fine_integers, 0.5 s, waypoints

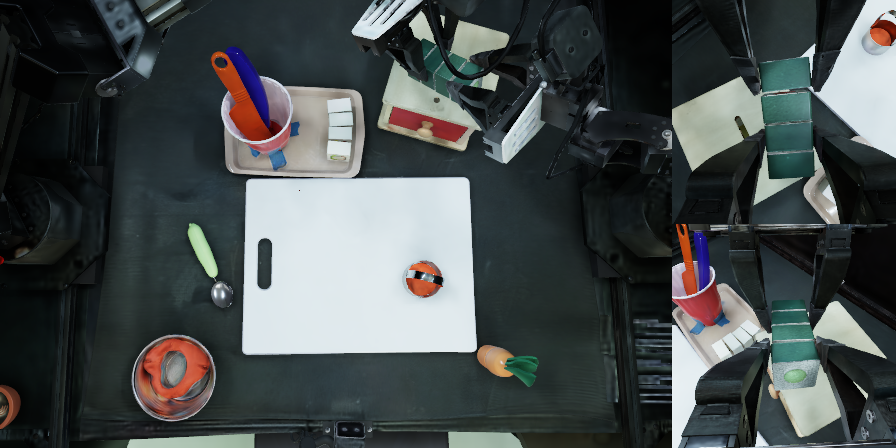R 148 -142 210, 59 67 -45, 75 -66 -1, 37. L 178 -109 185, -45 -46 -77, -73 68 1, 37. Camera -99 17 713, 14 0 -99, -1 -100 0
14810,-14223,20983,-21512,-9600,-13121,3688,17772,-10908,18509,9898,-22663,3427,3652

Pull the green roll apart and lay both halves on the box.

13900,-15138,20670,-21587,-9754,-13044,1978,18558,-10160,18536,9952,-22695,3518,2018
